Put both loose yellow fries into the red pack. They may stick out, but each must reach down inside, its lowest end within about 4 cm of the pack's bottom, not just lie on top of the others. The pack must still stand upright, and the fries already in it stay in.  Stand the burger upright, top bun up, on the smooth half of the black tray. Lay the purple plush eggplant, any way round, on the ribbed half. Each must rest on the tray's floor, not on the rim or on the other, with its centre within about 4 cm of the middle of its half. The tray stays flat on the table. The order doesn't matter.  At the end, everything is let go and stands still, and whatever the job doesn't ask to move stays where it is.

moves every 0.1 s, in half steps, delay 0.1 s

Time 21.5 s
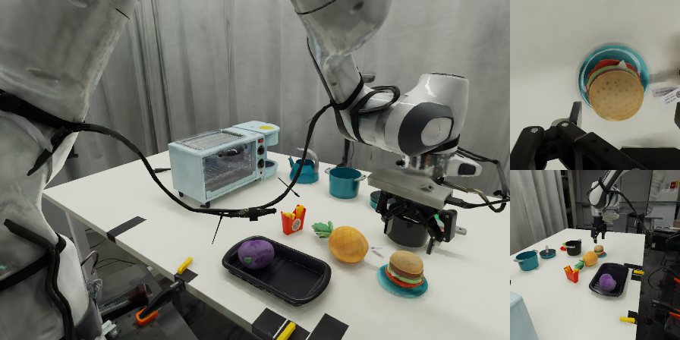C521 R580597385499600500439499579089e491468339

R509498508
R507500508
R504502507
R502502506
hold
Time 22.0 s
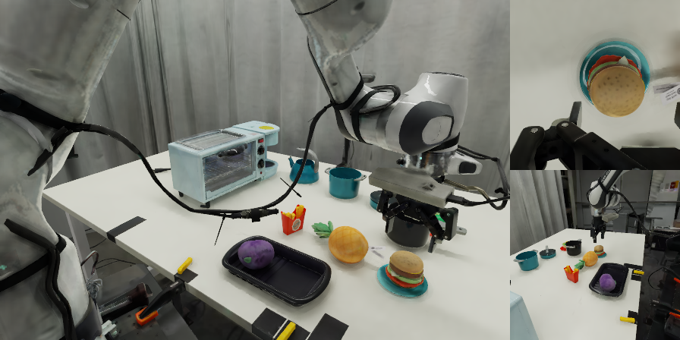C521 R580597386499600500438499578088e491468339

hold
hold
hold
hold
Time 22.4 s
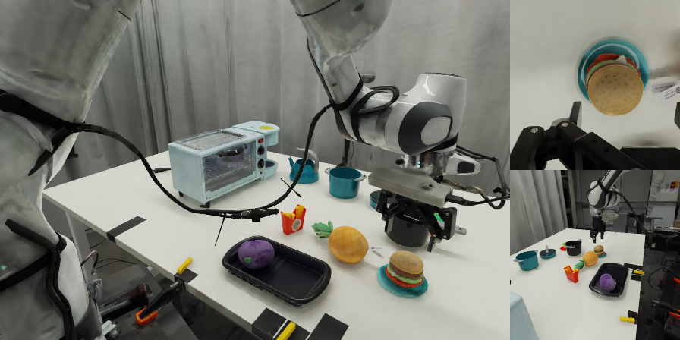C521 R581597386499600500438499578088e491468340

hold
hold
hold
hold
R500506500
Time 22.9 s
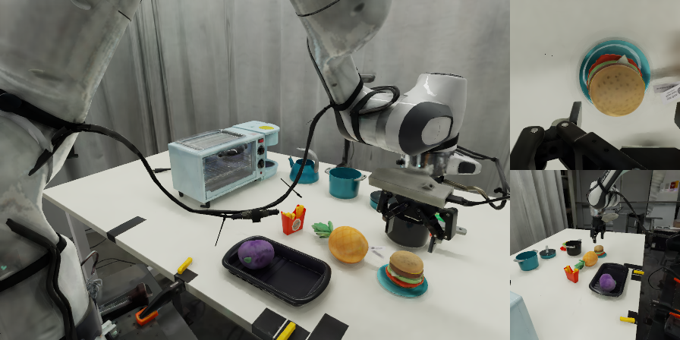C521 R581597386500600500438500578088e491468340

R499514498
R503534497
R505548496
R503546497
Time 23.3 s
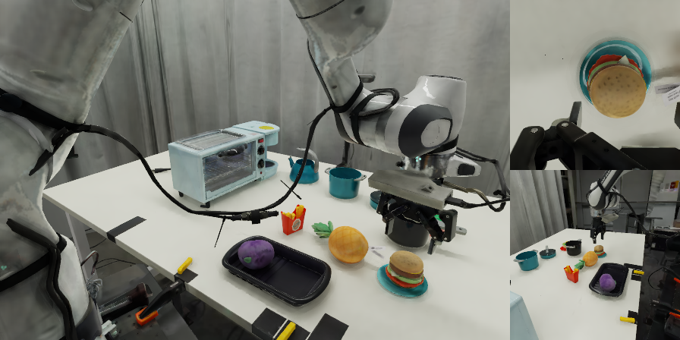C521 R581599385500600500438500579088e492469340

R504544499
R506538500
R507530502
R507522502
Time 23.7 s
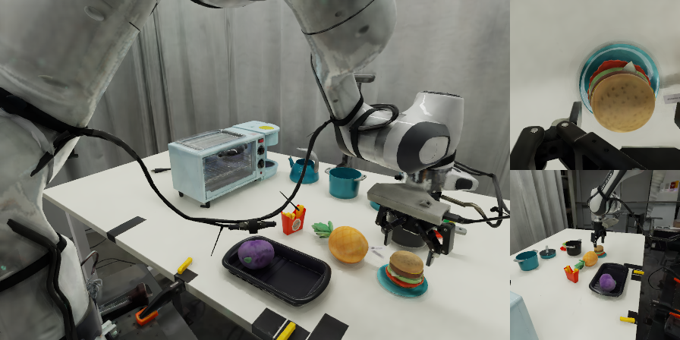C521 R581606385499600500438500579088e494472341

R505520503
R504520501
R504520501
R502518501
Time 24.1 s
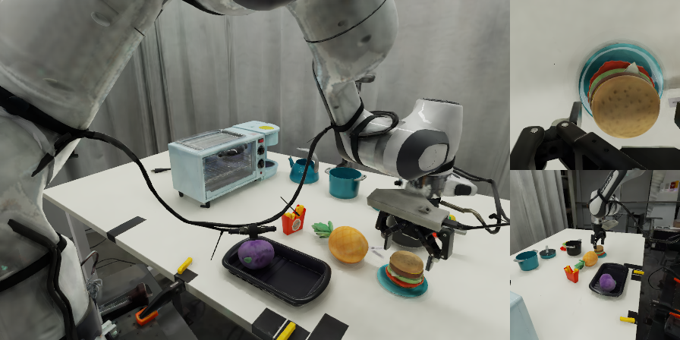C521 R581608385499600500438500579088e495474341

R502516501
R502514501
R502510501
R504506501
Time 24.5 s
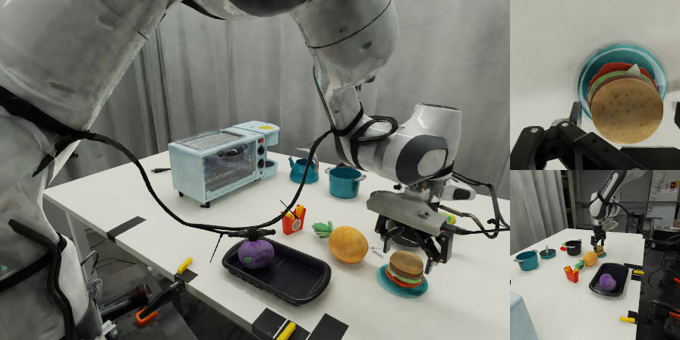C521 R581611385499600500438500579088e496475342

R504504501
R504504499
R502504499500502500460
R502504499500502500460
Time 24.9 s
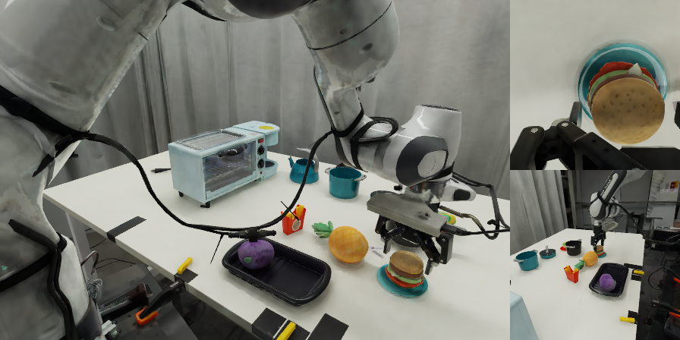C521 R581611385500600500438500579087e496475342

R500502500500500500460
R501502502500500500460
R500500500500500500460
R498502499500500500460
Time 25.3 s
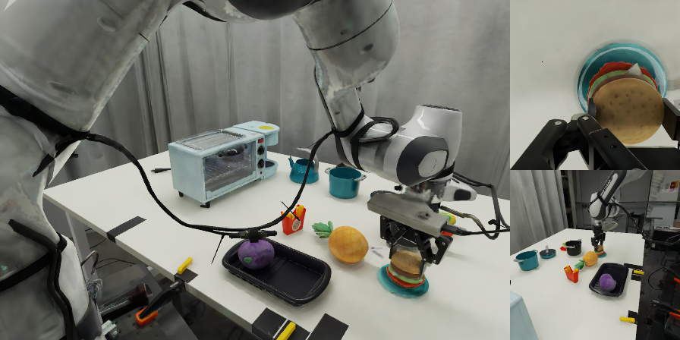C521 R582611385500600500438500579062e496476342

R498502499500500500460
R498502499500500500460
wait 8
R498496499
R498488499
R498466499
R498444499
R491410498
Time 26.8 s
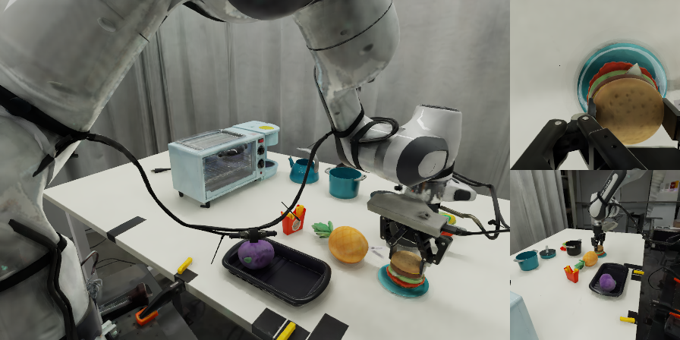C521 R582610385500600500438500579062e496474341

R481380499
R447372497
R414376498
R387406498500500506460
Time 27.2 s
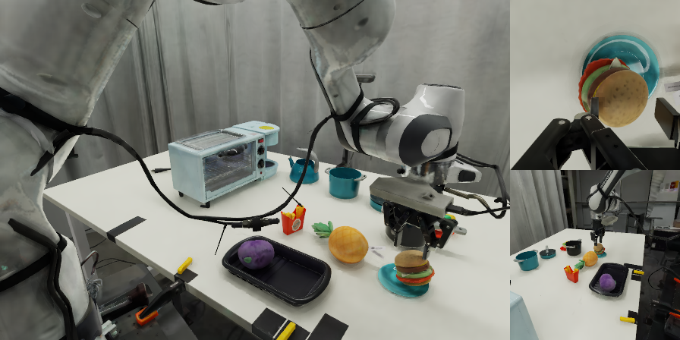C521 R582600386502600500438502579054e492470341

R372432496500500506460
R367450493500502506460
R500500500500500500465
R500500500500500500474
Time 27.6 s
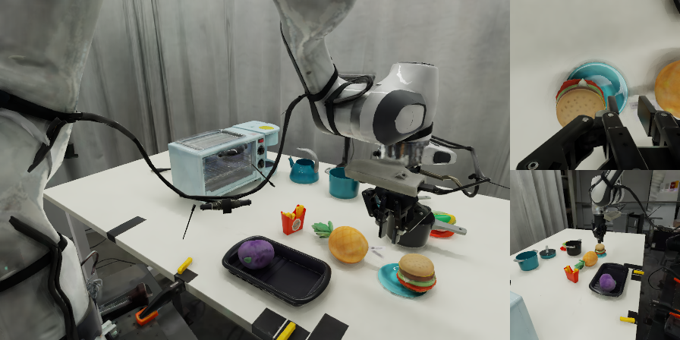C521 R567592386501600498438502578016e483460339

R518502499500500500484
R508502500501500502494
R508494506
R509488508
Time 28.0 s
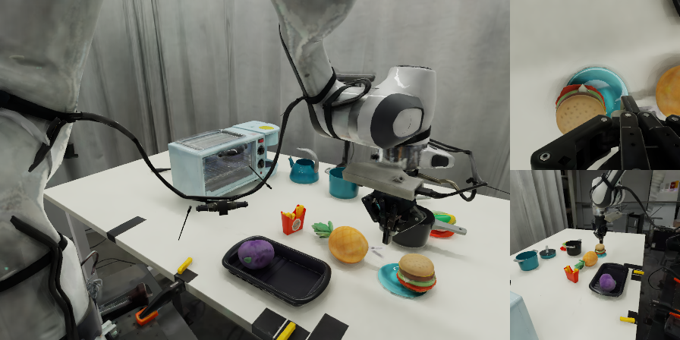C521 R568594385501600498438502579000e483460339

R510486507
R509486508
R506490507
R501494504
